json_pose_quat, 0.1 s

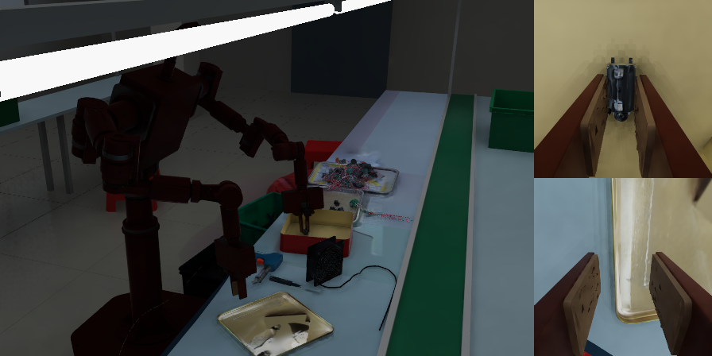R 508 -477 53, 15 -11 -98, 80 -57 19, 27. L 543 42 19, 13 -15 -98, -79 -61 -1, 13. Camera 1024 -1678 861, -32 88 -34, 94 34 0
{"right": {"position": [0.508, -0.477, 0.053], "rotation": [0.086, 0.886, 0.454, 0.042], "gripper": 0.027}, "left": {"position": [0.543, 0.042, 0.019], "rotation": [0.038, 0.892, -0.440, 0.094], "gripper": 0.013}}

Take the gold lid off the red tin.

{"left": {"rotation": [0.033, 0.892, -0.440, 0.096], "gripper": 0.033}}
